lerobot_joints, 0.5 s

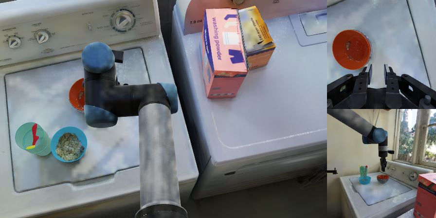R joints -187 -70 94 -121 -87 11, 642 67 180, 11 4 -99, -30 -95 -7, 24. Camera 151 -12 1274, 35 -7 -94, -19 -98 0
{"j1.pos": -187.1, "j2.pos": -69.7, "j3.pos": 94.4, "j4.pos": -120.7, "j5.pos": -87.0, "j6.pos": 11.0, "grip.pos": 28}

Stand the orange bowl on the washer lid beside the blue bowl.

{"j1.pos": -186.2, "j2.pos": -67.7, "j3.pos": 92.3, "j4.pos": -118.3, "j5.pos": -84.2, "j6.pos": 13.7, "grip.pos": 28}
